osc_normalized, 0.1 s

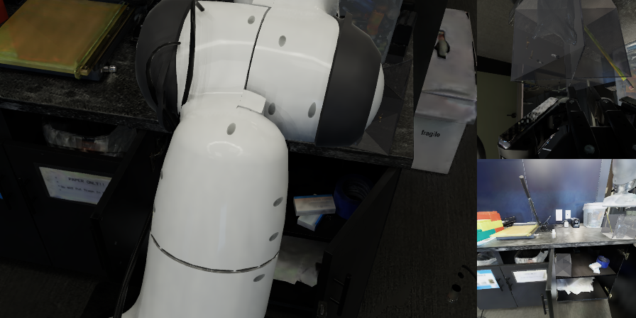R 756 -83 580, 55 -56 -61, 73 68 4, 20. Camera -192 -103 1228, 68 18 -71, 26 -97 0

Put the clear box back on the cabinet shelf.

[0.013, -0.014, -0.051, 0.001, 0.011, -0.009, 0.54]
